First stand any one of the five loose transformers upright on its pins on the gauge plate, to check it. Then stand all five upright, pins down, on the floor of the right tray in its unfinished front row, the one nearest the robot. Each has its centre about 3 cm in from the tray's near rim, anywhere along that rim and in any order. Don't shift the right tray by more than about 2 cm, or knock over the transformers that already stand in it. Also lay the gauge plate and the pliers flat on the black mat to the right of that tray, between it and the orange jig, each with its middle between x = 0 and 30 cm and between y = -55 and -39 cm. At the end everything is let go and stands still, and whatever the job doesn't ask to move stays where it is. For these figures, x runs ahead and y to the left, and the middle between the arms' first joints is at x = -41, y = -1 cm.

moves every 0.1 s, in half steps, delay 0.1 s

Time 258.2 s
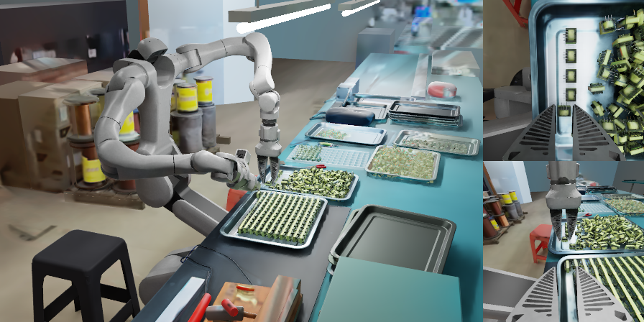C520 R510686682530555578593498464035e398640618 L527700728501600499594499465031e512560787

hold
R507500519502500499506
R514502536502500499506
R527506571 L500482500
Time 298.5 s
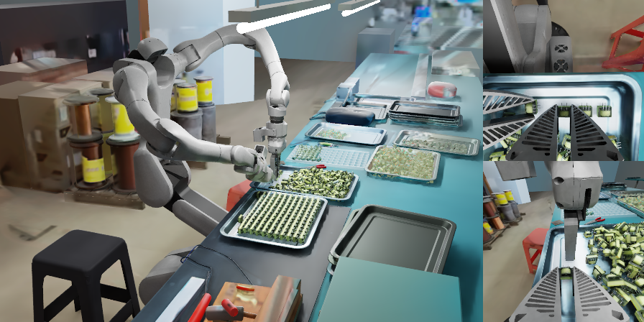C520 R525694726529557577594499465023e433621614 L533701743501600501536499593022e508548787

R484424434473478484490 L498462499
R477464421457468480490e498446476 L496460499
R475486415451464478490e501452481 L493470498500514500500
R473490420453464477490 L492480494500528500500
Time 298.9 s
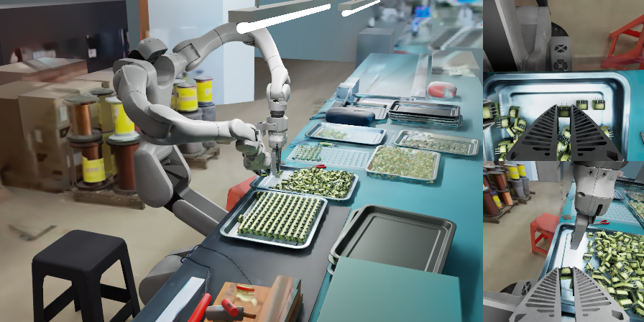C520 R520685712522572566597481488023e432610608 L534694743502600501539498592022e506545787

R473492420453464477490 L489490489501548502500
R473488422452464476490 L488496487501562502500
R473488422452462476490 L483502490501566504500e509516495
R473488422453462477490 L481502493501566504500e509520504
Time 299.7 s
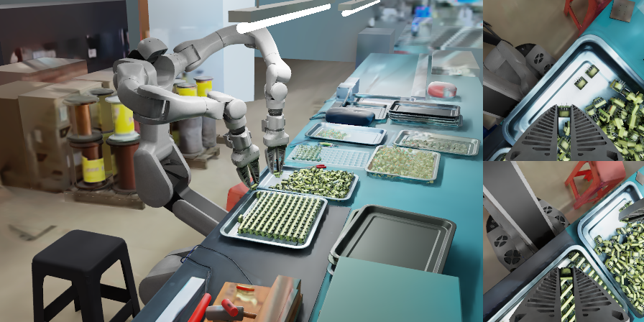C520 R509685682526594520577467554023e428597603 L534692737503600499594497533022e507547785

R470488427453462477490 L476504494503564503500
R470490427453462479490 L475502492503564503500
R468490426453462479490 L480500489501560502500
R468490426453464477490 L484498488501556502500e496490499
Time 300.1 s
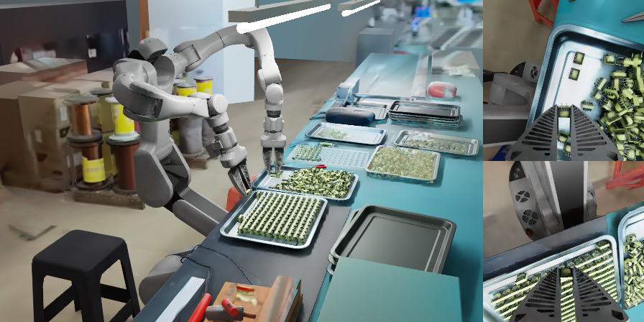C520 R503684666539592496554481582023e420594601 L532693734502600500599498487022e507547784

R475504438462470481490e442498491 L487508491501536502500e500502500
R480516449470476487490e449498495 L489520497499514502500
R502514470483486490490 L490518503
R503528489495496497490 L493508504
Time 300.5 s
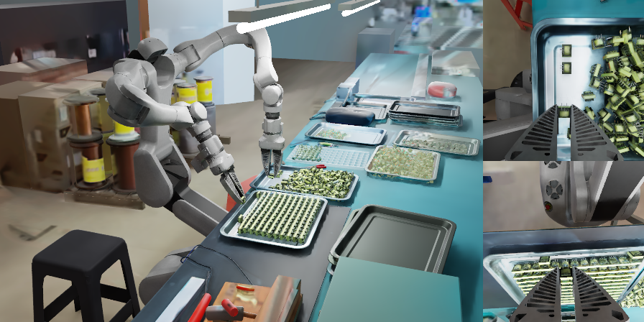C520 R498686655552584483534498594023e410595599 L531695732501600499594498466022e507547784

R501522498 L497502503
R500508500e510492499
Re508490500
R510492497
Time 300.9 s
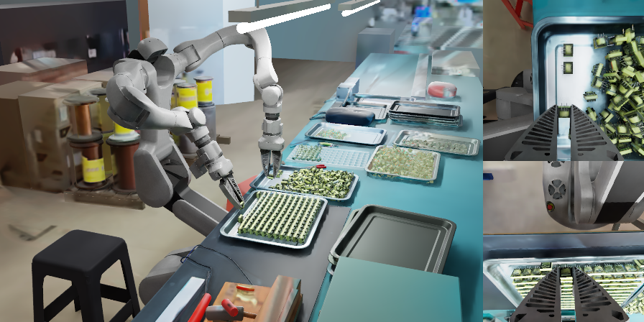C520 R498690654552583482533499594023e410595599 L530695732501600499594499466022e507547784

R506494498
R504496499
R504496499
hold
hold
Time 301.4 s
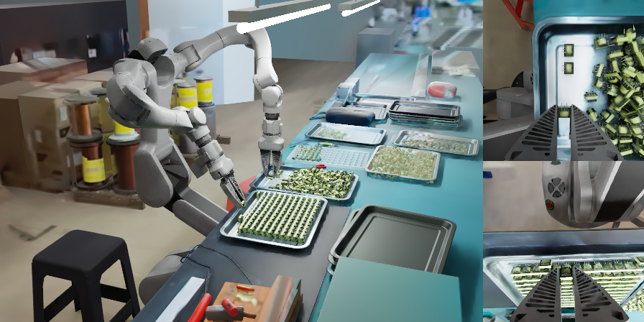C520 R499689654553583482533499594023e410595599 L530695732501600499594499466022e508547784

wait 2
R503516497 L502512501
R507530496 L505524503
R504532499 L503528503
R500530500 L502524501
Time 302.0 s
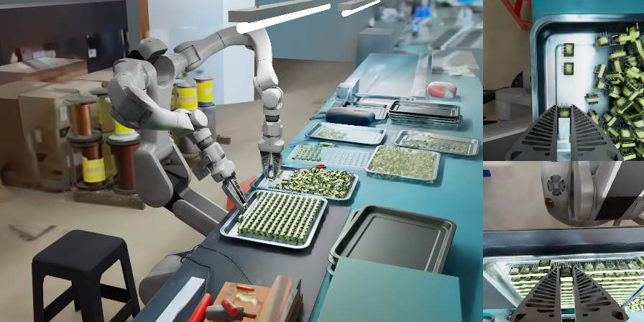C520 R500692653553583482534499594023e411595599 L530698733501600499594499466022e508549784

R498528501e519494501 L502514499502500499514
R500526500e521490501 L502506499502500499508
R508506500
hold
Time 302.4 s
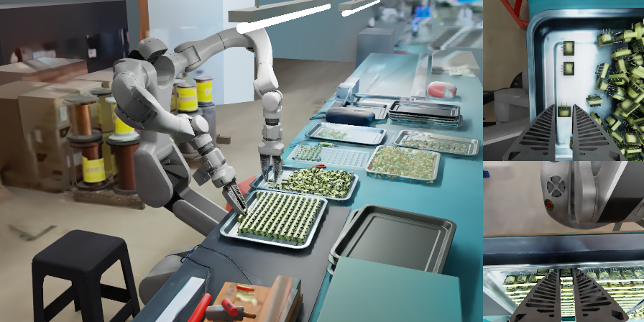C520 R501697653552583482534499594023e414595600 L530701733501600499594499465031e509550783

R498502501500500500514 L502478501
R498502501500500500507 L502458499
L504452507498480501500
L506456515498460501500
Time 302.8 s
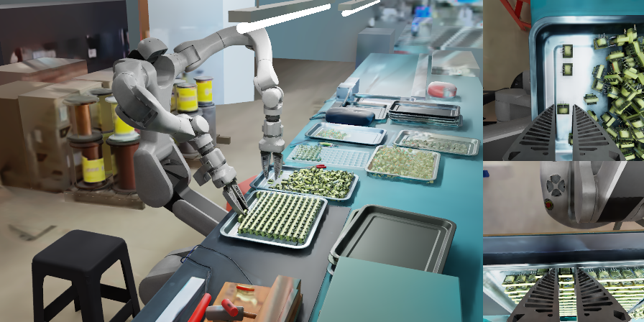C520 R501697653553583482534499594030e415595600 L531696733501600500595499468031e508548784

R494480502e506476498 L512472528500440500500
R491458505e499466496 L519486532502428499500
R498430517509508504507 L517498541502422499500
R495424526519514507507 L517500539502422499500
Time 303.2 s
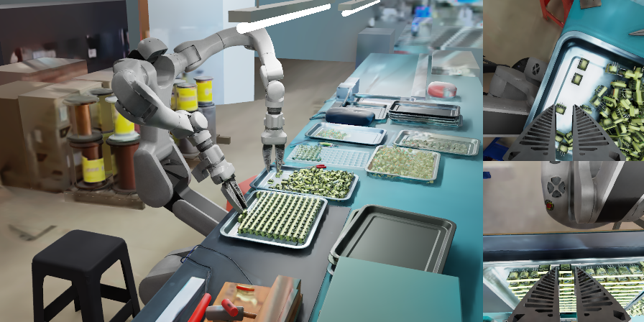C520 R498691655550585483536497593031e415590599 L532691739501600499598499518031e507549791

R515448541534526512505 L519496539502424499500
R525480555549538520500e530472504 L522494536500424500500
R534494557552542523500e535482505 L528490528499422496500
R538492556551542521500 L530488525499422496500
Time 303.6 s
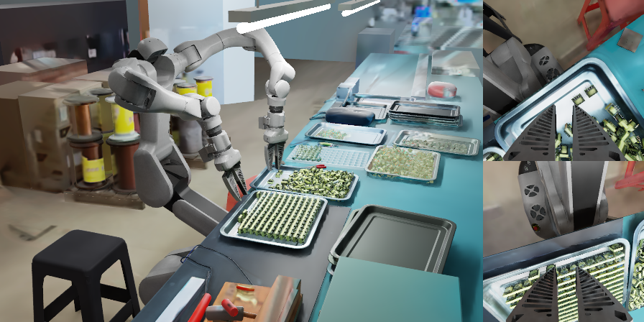C520 R500685664537593498555480581035e417586599 L532691746500600501578499562031e507550795

R530498558554542523500 L528488521499432496500
R524502558554542525500 L526490518499442496500e488504539
R524502560554542525500 L518492512499460496500e490508534
R524504560552542525500 L506496507498474499500
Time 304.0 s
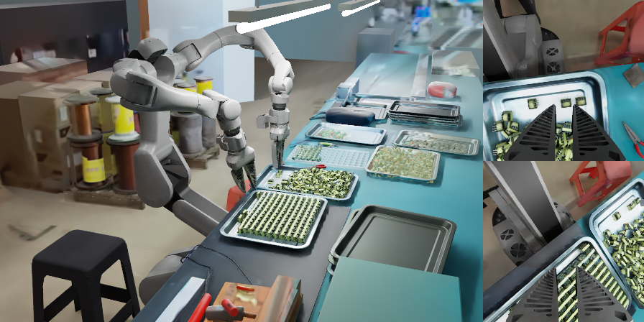C520 R507683678524593529583465544035e421588600 L536689752501600502541498591031e505549800

R524504560552542525500 L501498502498486501500
R525504562554542525500
R523504562554542525500e491556505
R522502560554542525500e489560507
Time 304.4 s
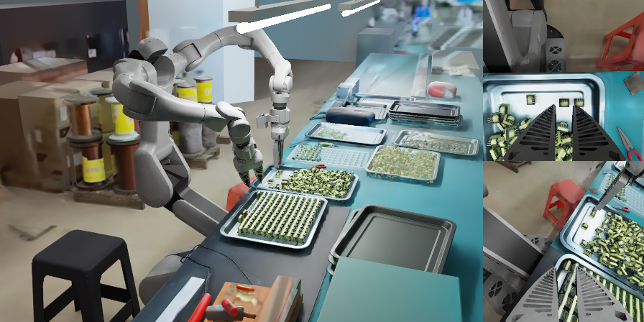C520 R512683689521582553595470509035e421594601 L536689752501600501536498593031e504550803

R518512566555542527500
R525510570553540527500
R534518588543532520505
R540526605533524514505
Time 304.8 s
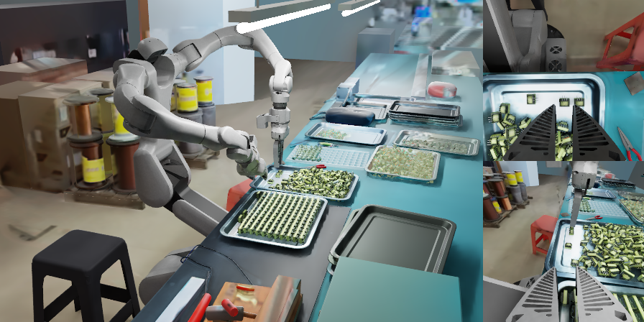C520 R519685704529560574595493469036e423607604 L536689752501600501535499594031e504550803

R535530609519510509500
R534532603507502504500e557560545
R526520576e541548539
R506524552
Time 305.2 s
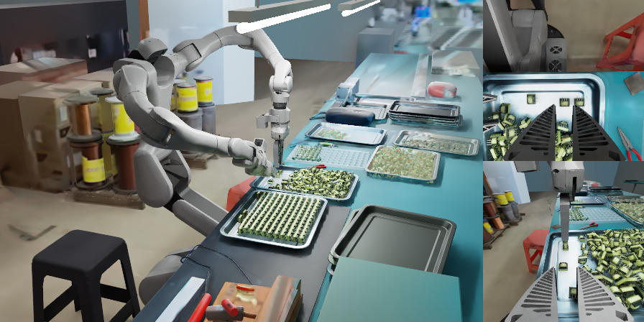C520 R526690723530555578593499464038e431615610 L536689752501600501535499594031e504550803

R504512524
R505500509
R504498501
R504498499
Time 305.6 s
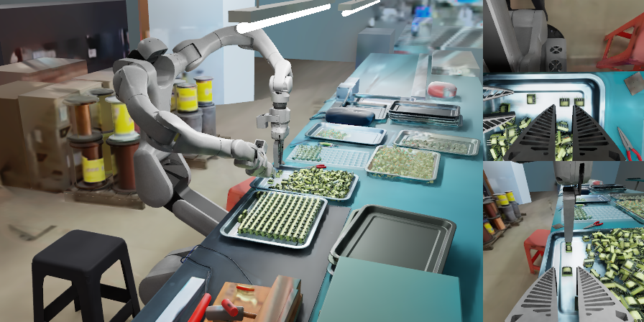C520 R527691726530555578594499465038e434618613 L536689752501600501535499594031e504550803

R504498499
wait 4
R503512512 L498518501
R508524521 L498536499
R506532529 L496546499
R506534531500502500500 L498546499
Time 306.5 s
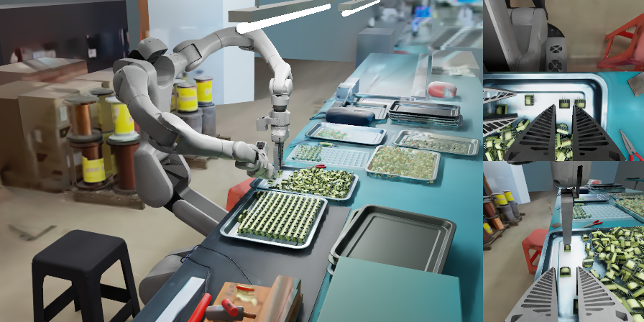C520 R529695728530555577593499464038e436620615 L536694752501600501535499594031e505552802

R504530524 L499538498
R500526516 L499530498
R500516508 L501520496
R497506505 L500512494
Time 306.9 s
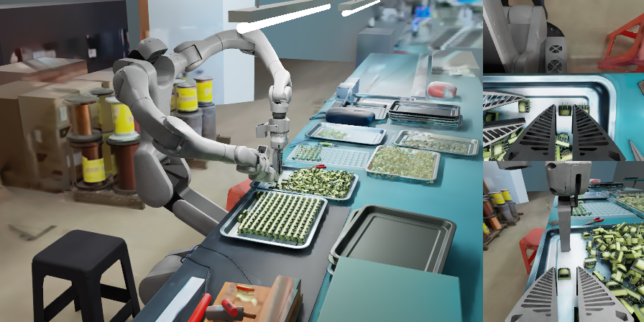C520 R530699731531555577593499463038e437623617 L536700752500600501535499594031e507555800

R494502502 L501506496
R494502502 L501504498
R494502502
R494502502
R497502503
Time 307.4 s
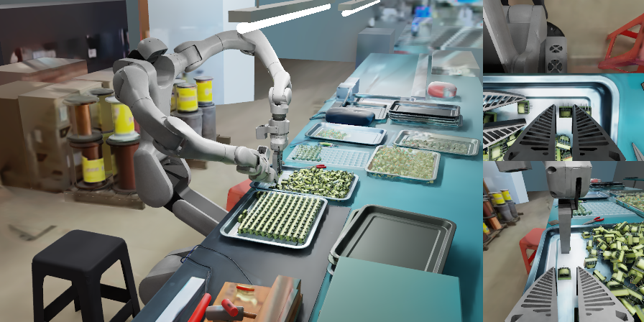C520 R530700732531555577593499463038e438623618 L535701752501600501535499594031e507556800

hold
hold
hold
hold
R500500500500500500477
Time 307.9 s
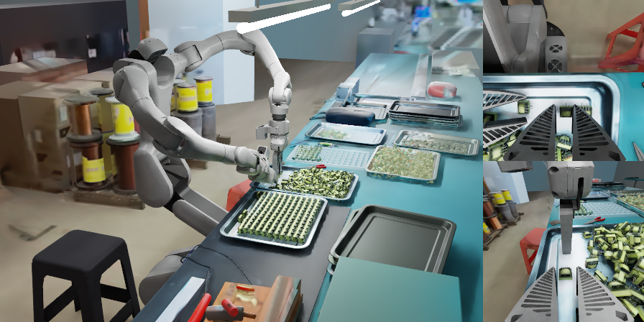C520 R530700732531555577593499463038e438624618 L536701751501600501535499594031e508556800

R500500500500500500477
R500500500500500500489
R499500498500500500493
R499500498500500500493
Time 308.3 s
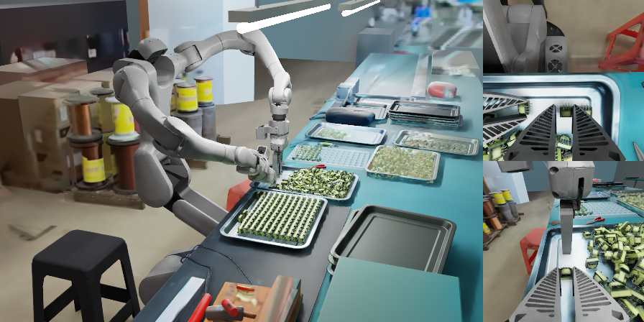C520 R530700732531555577593499463023e438624618 L536701751501600501535499594031e508556800

R500500500500500500493
L500500500500498500486
L500500500500498500486
L500500500500500500494
L498500501500500500495
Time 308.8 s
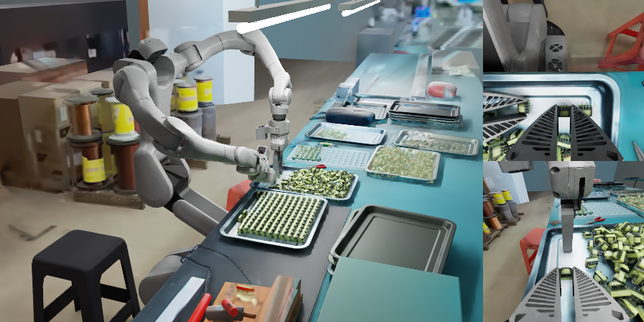C520 R530700732531555577593499463023e437623617 L536701751501600501535499594022e508556800

L498500501500500500495
L498500501500500500505
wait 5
R498482494
R495462489
R490428472495496497490 L500486500
R488402456490492494490 L500472500
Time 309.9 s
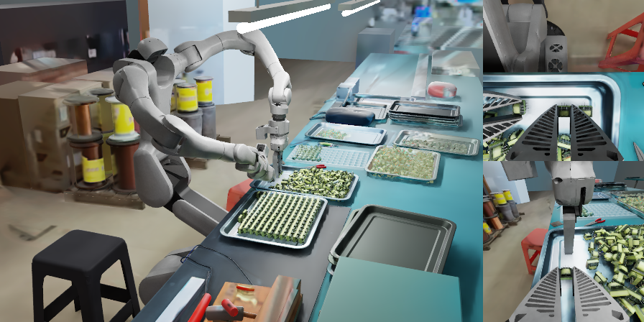C520 R527694730529557577594499465023e437619615 L536700751501600501535498594022e507555800

R487424437474480486490 L499462498
R482462426459468478490e502440477 L499460498
R478484425452464476490e504448484 L496472493501516502500
R477488428453464477490 L495482489501532502500
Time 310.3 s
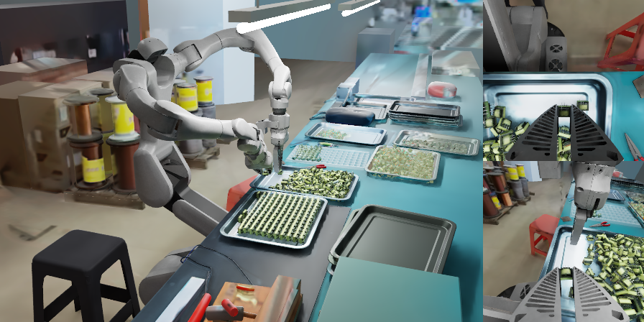C520 R522685717523571566597481487023e436607609 L535694751501600501538499592022e506552800

R477490428451464478490 L495492481500550500500
R479490429452464476490 L487500476500562500500e512512482
R478488431452462476490 L481502476501566502500e512518482
R475488430452462476490 L476508481503566503500
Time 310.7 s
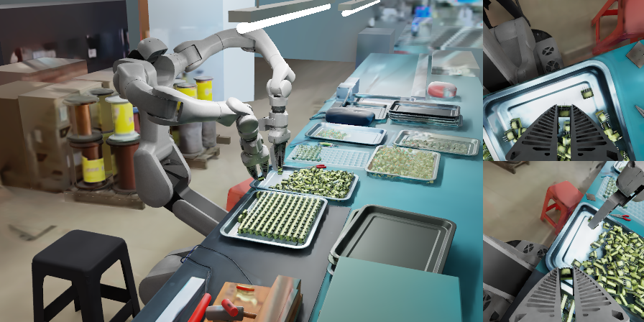C520 R517685704520586547593468519023e437598607 L536692746503600500568498573022e507552798

R478486431452462476490e498462494 L476508481503566503500
R476486432453464477490e497468495 L473506478503566503500
R472494433453464479490 L472506481503566505500
R474492433453462477490 L472506479503566505500
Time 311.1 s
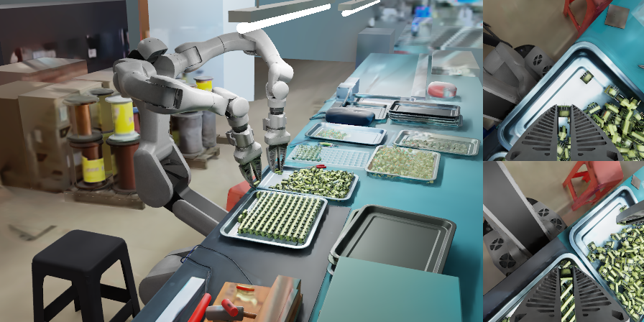C520 R510685687527595517575468558023e436589606 L535692740503600499596497528022e509554794

R476488434452462476490 L472506479501566504500
R475486436452462476490 L473504476501566502500e495470472
R475486438453462477490 L476500473501562502500e491462467
R475486438453462477490 L489490466498558501500
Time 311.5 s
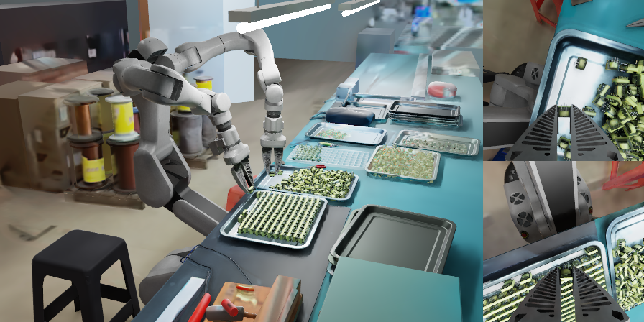C520 R504684673541591493551483585023e436581606 L531694736501600500598499482022e509553791

R484500448460468482490e523442517 L492504477498536501500
R489512459469476485490e540446527 L493516489500518500500
R507516480485486490490 L497514497502506499500
R507524496495494497490 L494508500
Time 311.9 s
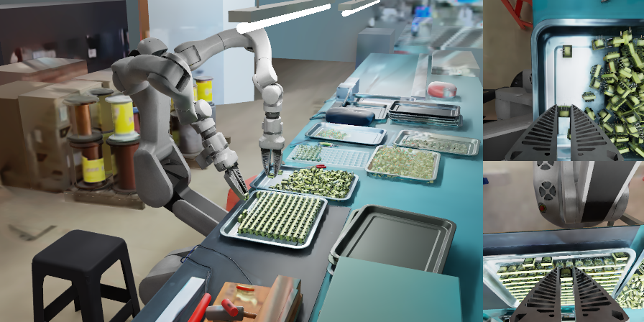C520 R501687664552584482534499594023e439573608 L530695732501600499594499465022e508550788

R506518500e522496513
R501508502e516490512
hold
hold
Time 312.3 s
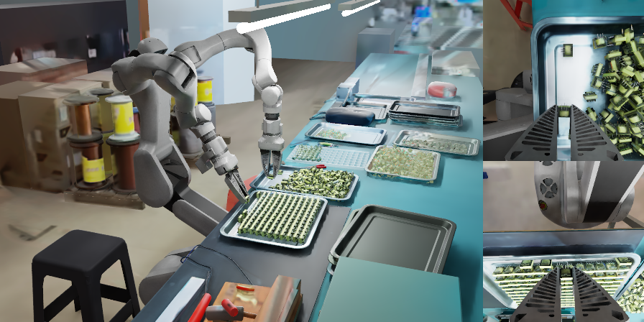C520 R502689664552583482533500594023e442573610 L530695732501600499594499465022e509551787

hold
hold
hold
R503516497 L502512501
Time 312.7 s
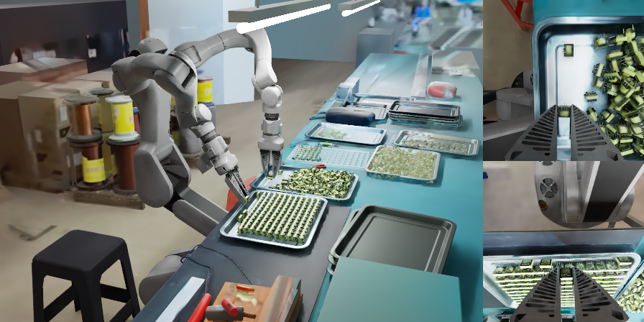C520 R502689664552583482533499594023e442573610 L530695732501600500594499465022e509551787

R505530497 L505524503
R504534499 L502528501
R504528501e528500519 L502524499
R504524501e528494521 L502514499498502501514
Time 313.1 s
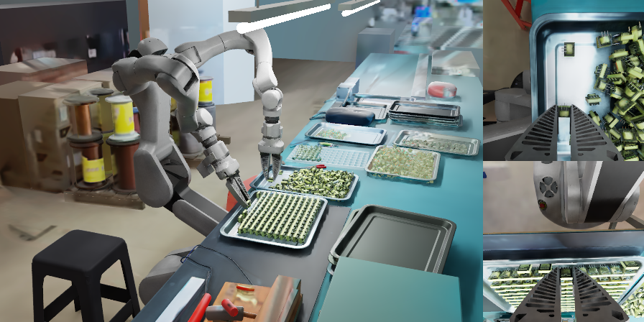C520 R503694663552584482534499594023e444575611 L530699733501600500594499466022e510553786

R508518500 L504506499498502501508
R502512499
R496508499
R498502501500500500514 L502478501
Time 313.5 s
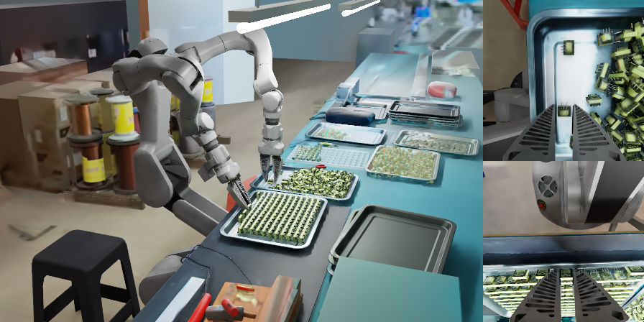C520 R504697663552583482534500594023e447574613 L530700733501600499594499465031e510553787

R501502502500500500507 L502458501
L509452510499480498500
Re513488511 L513458526501458498500
R497478503e507470511 L519476540502438499500
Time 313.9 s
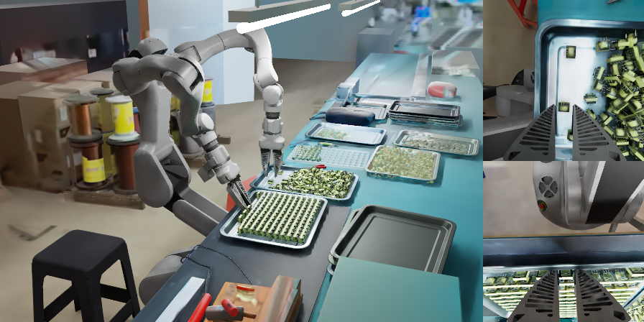C520 R504697663552583482534499594030e447574613 L530693734501600499597499474031e508551789

R492458502 L526490549500426500500
R491438513509506502507 L524500558502422499500
R491424521516514506507 L522500558502422501500
R507448535535528514505 L525498555502422499500e490494523
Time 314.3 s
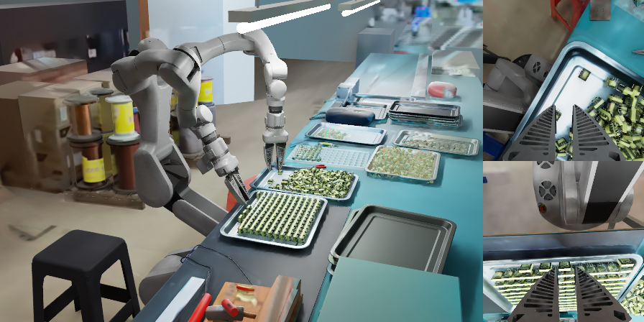C520 R502689665550585483537497593033e444569612 L533691743501600499597499525031e508554797

R519480547551538521500e432528456 L530496552501422498500e485482523
R524496545556544524500 L543484538498424494500
R523500546556544524500 L540486541499424496500
R519504549556544524500 L535488538499432496500
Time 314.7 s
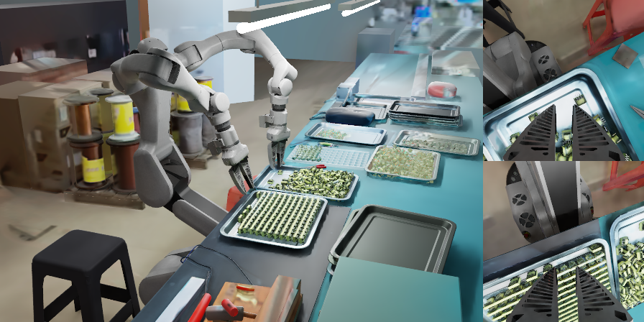C520 R505684676532594506565473571035e432574604 L536691755499600502564499577031e505553803

R519504549557544526500 L534488532498440494500
R519504549557544526500 L524490520499458496500
R522504550557544526500 L514494513499472498500
R520504551557544526500 L508496506499486498500e496508516
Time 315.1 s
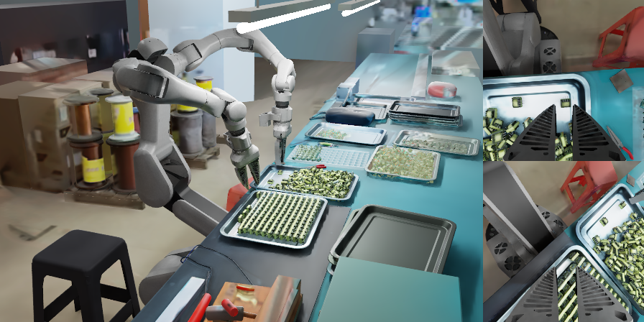C520 R510683686522591536587466535035e427584602 L539689760500600502537498593031e503553808

R522504550557544526500e479566497 L504498501e497508511
R522504550555544527500e479568499 L497500497
R515510550555544527500 L498502499
R519510555555542527500
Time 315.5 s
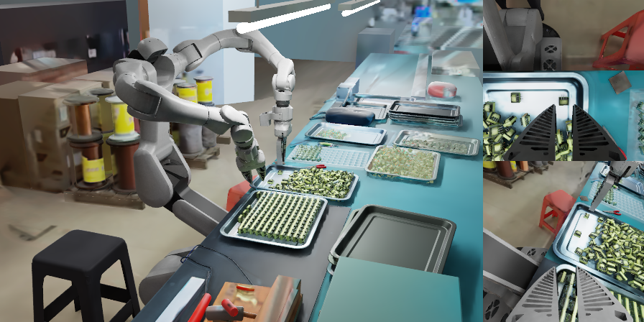C520 R514683695521577560597474498035e424595602 L540689760501600501535498594031e502553810

R524510560552542525500
R534520580541534520505
R539528599531524515505
R537530606517510508500e553562537
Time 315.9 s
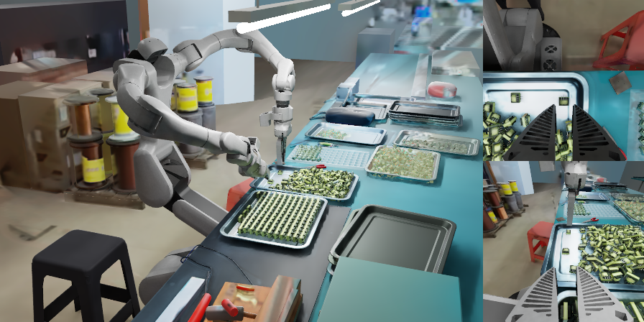C520 R522686710530557576594496465038e426606605 L540689760501600501535498594031e502554810

R531534599507502504500e557556543
R515534573
R511520551
R511504526
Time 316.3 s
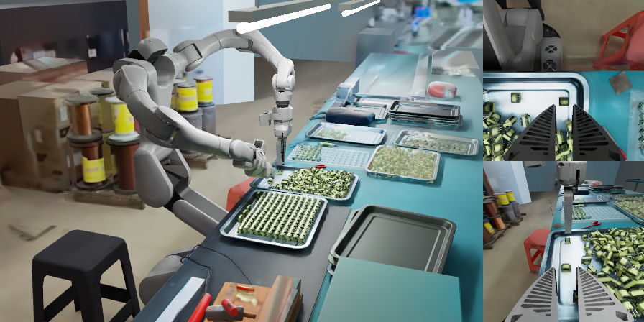C520 R526691724530555578594499465038e434614610 L540689760501600501535498594031e502554810

R505500511
R503500503
R502500501
R502500501
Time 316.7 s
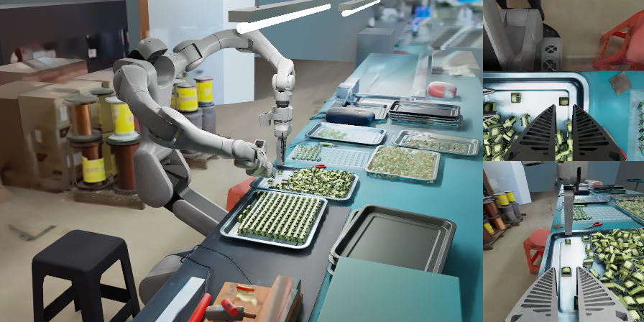C520 R527691725530555578594499465038e435615612 L540689760501600501535498594031e502554810

hold
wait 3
R503512510 L498520501
R506526521 L496538501
R506532529500502500500 L496546501
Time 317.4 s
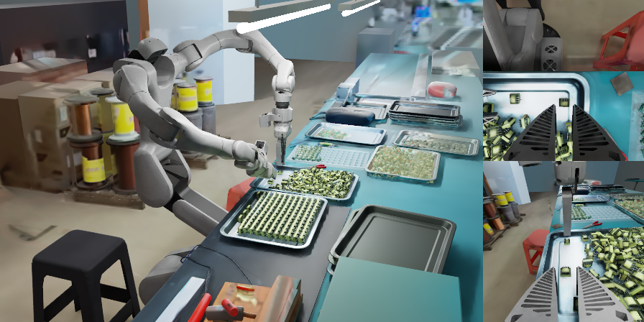C520 R528694727530555578593500464038e436616613 L540693761501600501534498594031e503555809

R506534531 L498546501
R506530521 L500538500
R506522515 L502528499
R504510507 L506514500
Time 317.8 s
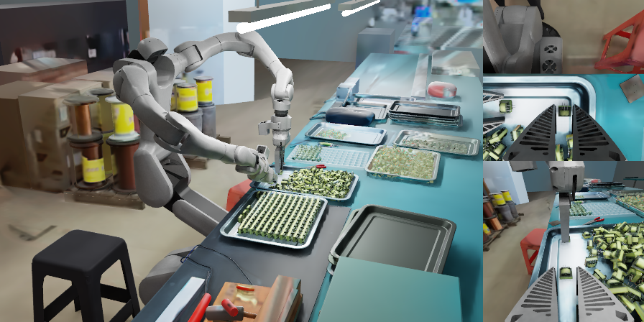C520 R529700731531555577593500463038e439620616 L538700761501600501534499594031e505558808

R499502504 L506504500
L506500500
L506498500
L506498500
L506498498
L504498499
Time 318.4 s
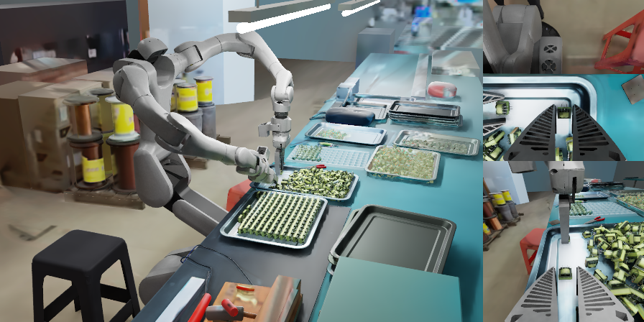C520 R530700731531555577593499463039e439620617 L539701761501600501534498594031e505559808

L504500499
hold
hold
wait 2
R500500500500500500477
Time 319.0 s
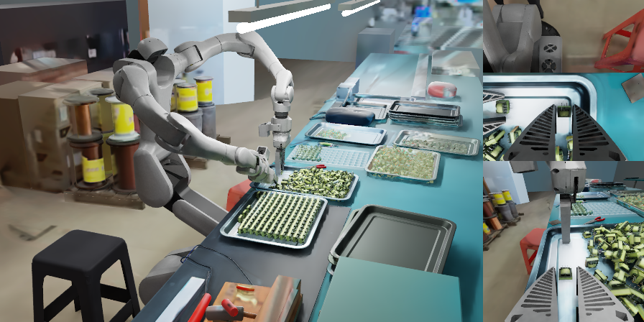C520 R529700732531555577593499463039e439620617 L539701761501600501535498594031e505559808

R500500500500500500477
R500500500500500500489
R500500500500500500493
R500500500500500500493
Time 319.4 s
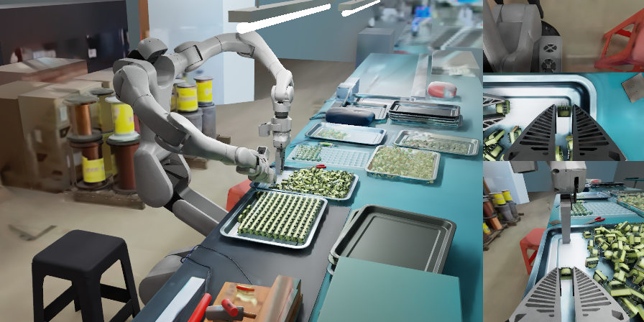C520 R529700732531555577593499463023e439620617 L539701761501600501535498594031e505559808

R500500500500500500493
L500500500500502500486
L500500500500502500486
L498500501501500502494
L498500501501500502495
L496500499499500502495
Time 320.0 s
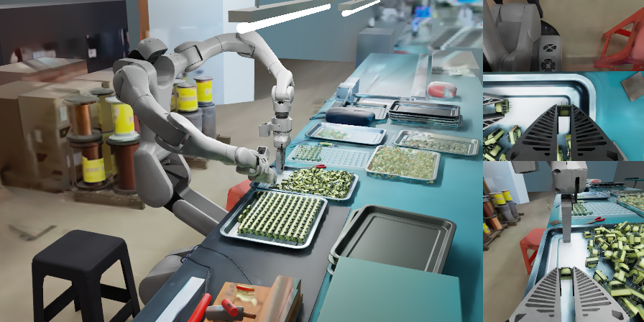C520 R529700732531555577593499463023e439620617 L540701761501600502535498594022e505559808

L496500499498500501505
hold
hold
hold
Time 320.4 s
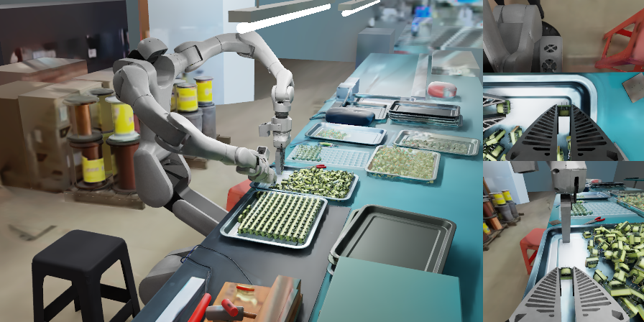C520 R529700732531555577593499463023e439620617 L539701760501600501535499594022e505559808

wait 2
R498480494
R495458489
R491426467491494496490 L502486501
R487402452483490492490 L502472501
